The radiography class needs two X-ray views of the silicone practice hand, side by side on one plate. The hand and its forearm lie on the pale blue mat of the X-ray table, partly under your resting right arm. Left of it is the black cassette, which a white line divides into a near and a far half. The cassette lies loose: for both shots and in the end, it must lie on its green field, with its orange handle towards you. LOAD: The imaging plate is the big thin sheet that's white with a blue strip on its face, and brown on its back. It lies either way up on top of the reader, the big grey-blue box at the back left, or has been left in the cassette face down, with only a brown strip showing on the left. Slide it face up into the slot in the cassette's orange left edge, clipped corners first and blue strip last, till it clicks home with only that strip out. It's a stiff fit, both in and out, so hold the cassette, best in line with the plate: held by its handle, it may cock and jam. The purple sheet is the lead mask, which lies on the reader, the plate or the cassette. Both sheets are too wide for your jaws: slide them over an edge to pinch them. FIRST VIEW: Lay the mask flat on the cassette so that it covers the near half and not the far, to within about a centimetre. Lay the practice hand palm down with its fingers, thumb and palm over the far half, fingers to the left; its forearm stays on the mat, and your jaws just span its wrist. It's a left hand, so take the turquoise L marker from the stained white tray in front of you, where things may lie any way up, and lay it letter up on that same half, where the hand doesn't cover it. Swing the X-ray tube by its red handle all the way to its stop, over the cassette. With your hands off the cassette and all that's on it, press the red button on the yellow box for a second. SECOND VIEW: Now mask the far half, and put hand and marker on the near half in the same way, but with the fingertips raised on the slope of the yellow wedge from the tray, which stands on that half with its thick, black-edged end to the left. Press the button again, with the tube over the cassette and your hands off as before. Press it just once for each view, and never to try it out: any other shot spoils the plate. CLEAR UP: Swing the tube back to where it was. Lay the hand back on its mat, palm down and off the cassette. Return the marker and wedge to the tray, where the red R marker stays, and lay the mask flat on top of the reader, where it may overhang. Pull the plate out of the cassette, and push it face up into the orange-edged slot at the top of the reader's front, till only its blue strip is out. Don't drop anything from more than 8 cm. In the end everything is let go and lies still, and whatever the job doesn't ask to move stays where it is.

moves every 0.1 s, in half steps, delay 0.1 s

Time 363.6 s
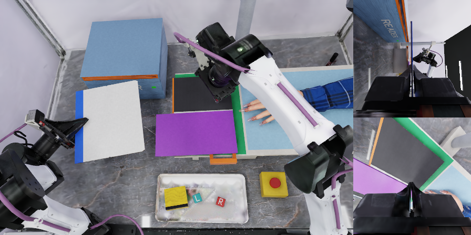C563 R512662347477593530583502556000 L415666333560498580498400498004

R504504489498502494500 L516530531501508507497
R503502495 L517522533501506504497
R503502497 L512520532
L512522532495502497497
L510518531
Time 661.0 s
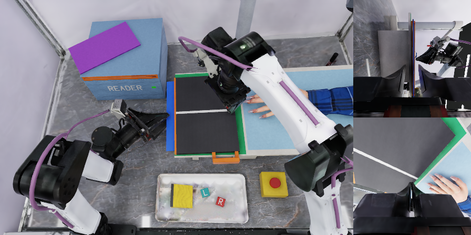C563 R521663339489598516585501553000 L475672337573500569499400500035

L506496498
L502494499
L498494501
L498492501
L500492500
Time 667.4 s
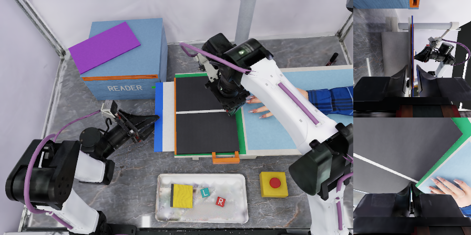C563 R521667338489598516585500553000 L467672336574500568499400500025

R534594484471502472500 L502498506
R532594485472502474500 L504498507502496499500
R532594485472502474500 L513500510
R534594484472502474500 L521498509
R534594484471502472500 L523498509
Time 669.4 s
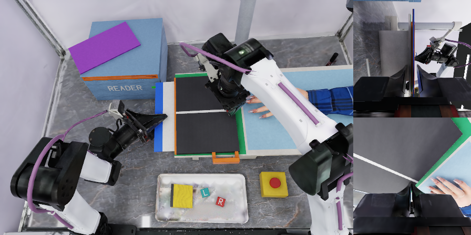C563 R521667338489598516585500553000 L472672337572500569499400501025

R532594485472502474500
R532594485472502474500
R534594484472500474500
R534594484471502472500 L500498500501502502474
R534594484471502472500 L500498500501502502474
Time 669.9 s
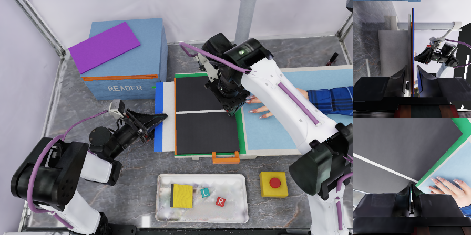C563 R521667338489598516585500553000 L473672337572500569499400500016

R534594484471500472500 L499500498501502502484
R532594485472502474500
R532594485472502474500
R532594485472500474500 L502502496
R534594484471502472500 L502502496
R534594484471502472500 L502502496
R534594484472502474500
R532594485472502474500 L502502496
R532594485472500474500 L502502496
R534594484471500472500
R532594485471502472500
R532594485472500474500
R532594485472500474500
R532594485472500474500
R531594484472500474500
R532594485471502472500
R532594485471502472500 L480502496
R532594485472500474500 L462502493499504498497
R532594485472500474500 L442502494
R532594485472502474500 L429504495500502500497
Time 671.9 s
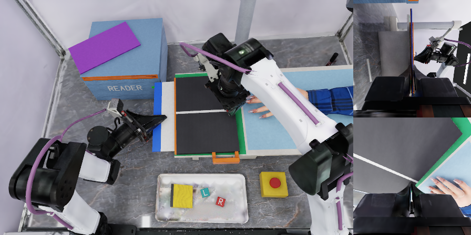C563 R521667338490598516585500553000 L468671337573499568500400499004

R532594485472502474500 L427504494
R532594485472500474500 L425504493
R531594484472500474500 L418504491497500500497
R531594484472500474500 L414504489
R531594484472500474500 L414502489497502500497
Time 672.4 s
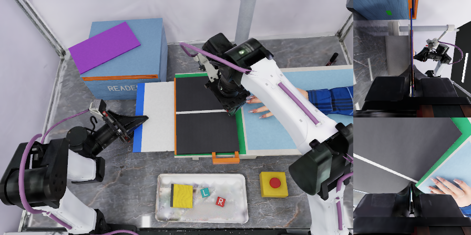C563 R521667338490598516585500553000 L454671336573500568500400500004

R531594484472500474500 L424502489
R531594484472500474500 L440500491497506500497
R531594484472502474500 L451500495497506500497
R531594484472500474500 L460500500497506500497
R531594484472500474500 L464500502
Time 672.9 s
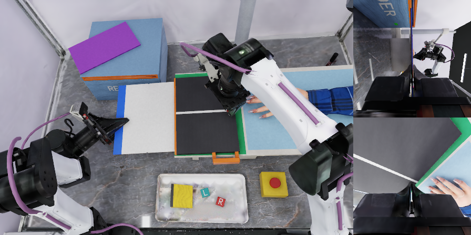C563 R521667338490598516585500553000 L442671335573500569500400499004

R531594484472500474500 L469500503
R531594484472500474500 L473502505497500497497
R531594484472500474500 L472502508
R531594484472500474500 L472500511497496497497
R531594484472500474500 L469496513499494498497
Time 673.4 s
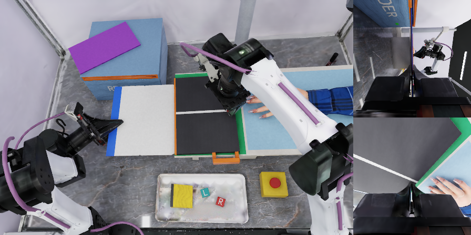C563 R521667338490598516585500553000 L438671334575500566501400499004

R531594484472502474500 L469496516499492498497
R531594484472500474500 L473498518497490497497
R531594484472500474500 L477498517495490497497
R531594484472500474500 L480500517495490497497
R531594484472500474500 L482500518495490497497
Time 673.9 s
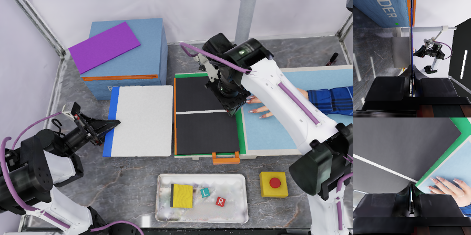C563 R521667338490598516585500553000 L437671334576500565501400498004

R531594484472500474500 L482498518497490497497
R531594484472500474500 L482496518497490497497
R531594484472500474500 L483498517497490497497
R531594484472500474500 L488498513496492495497
R531594484472500474500 L492500509495494497497
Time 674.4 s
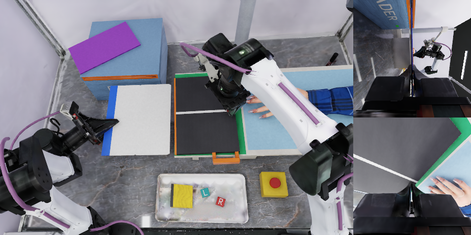C563 R521667338490598516585500553000 L435671335574500567501400498004

R531594484472500474500 L495500507496496495497
R531594484472500474500 L498500504
R531594484472500474500
R531594484472500474500
R531594484472500474500 L502496499
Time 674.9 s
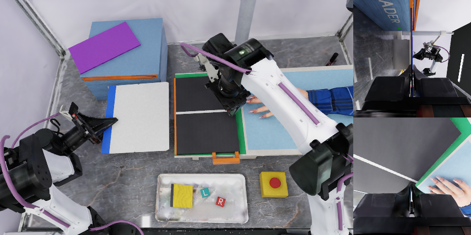C563 R521667338490598517585500552000 L434671336573500568499400501004

R531594484471500475500 L503496497
R531594484471500475500
R529594485471500475500
R529594485471500475500
R529594485472500474500
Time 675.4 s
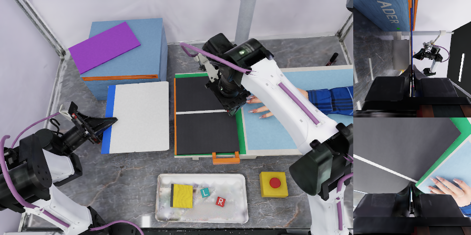C563 R521667338490598517585500552000 L434671336573499568499400500004

R529594485472500474500
R518568490481500484500 L513466475495490494497
R503544495491500492500 L525432452490482488497
R499528496495500497500 L532414446487468485497
R493512495497498500500 L533412456486460483497
R493500498 L526452488482454482497
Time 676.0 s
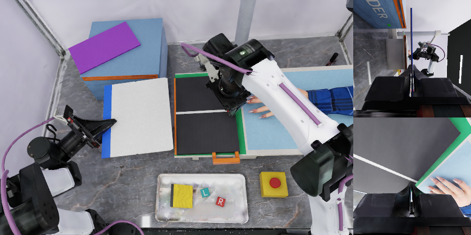C563 R521667338490598517585500552000 L439656328565495576499400494004

R494486500497498500500 L517494514476450478497
R493468501507498505500 L504524536474444482497
R493458504513498510500 L494532548480440489497
R495458497521496516500 L487524546487438498497
R490448498533492527500 L481512543497436505497
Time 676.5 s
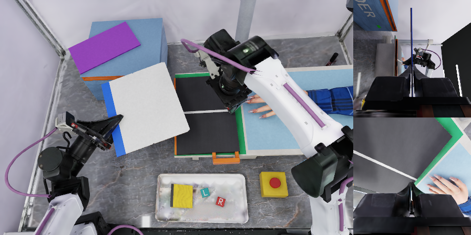C563 R521663339487597522585500552000 L446651329546495589492400499004

R486450499540486534500 L475508535503436510497
R478452508545482540500 L471502528506436513497
R472464516545478543500 L464498520509436513497
R469476522544476542500 L462492511510436515497
R466478522544474542500 L457486502512436514497
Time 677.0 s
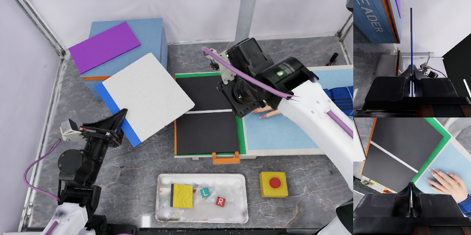C563 R523656333467586539581504559000 L447652333518497598497400497004

R463474521545472543500 L454482495510436512497
R462466520546472545500 L449484486511436509497
R463460518548472546500 L444486477509436508497
R462458517548472546500 L443492470505436506497
R462458514548470543500 L439492466504436505497
